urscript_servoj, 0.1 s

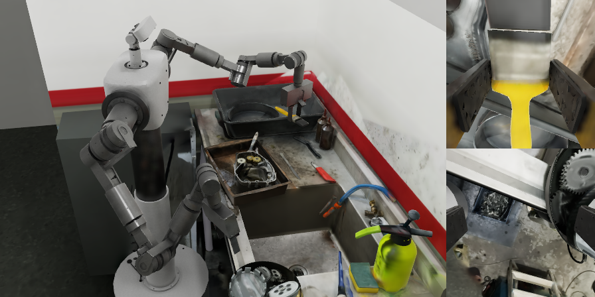R joints 133 -60 -93 -114 42 137 -18, 400 -436 132, 25 -1 -97, 60 -78 16, 94. L joints -152 -79 136 -64 -46 108 12, 643 373 191, -1 1 -100, -73 -68 0, 48. Camera 502 -1558 1305, -9 82 -56, 99 11 0
servoj([2.3197, -1.0442, -1.6225, -1.9906, 0.7288, 2.3879, -0.3158]) # right
rq_move(1) # right
servoj([-2.6462, -1.3826, 2.3682, -1.1255, -0.8083, 1.8794, 0.2009]) # left
rq_move(124) # left

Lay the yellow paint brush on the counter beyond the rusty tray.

servoj([-2.6777, -1.4493, 2.4191, -0.9985, -0.8085, 1.8042, 0.4482]) # left
rq_move(243) # left
